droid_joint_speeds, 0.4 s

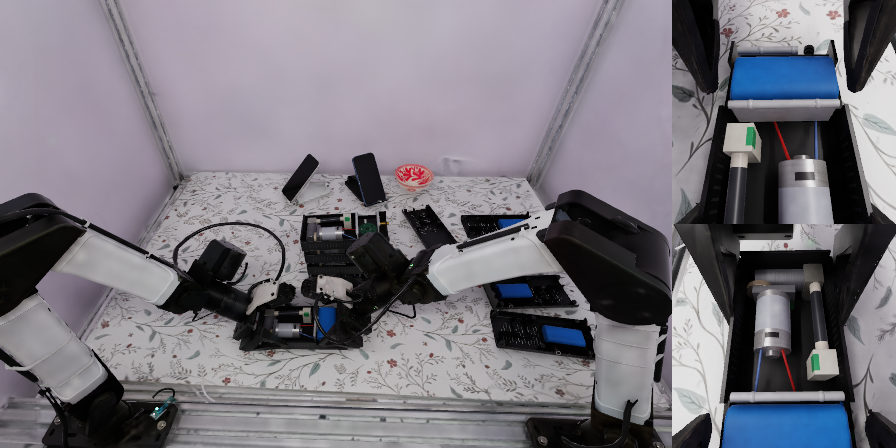R joints 59 114 64 1 -23 -23, 192 45 42, -2 72 -70, 100 2 0, 93. L joints -35 92 27 12 40 40, 189 132 24, 0 -79 -62, -100 -1 0, 84. Camera -186 2 643, 74 4 -67, 4 -100 -1

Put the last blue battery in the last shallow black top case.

[0.00, -0.01, 0.01, -0.02, 0.00, -0.01, 0.40, 0.00, 0.00, 0.00, 0.01, 0.00, 0.00, 0.25]
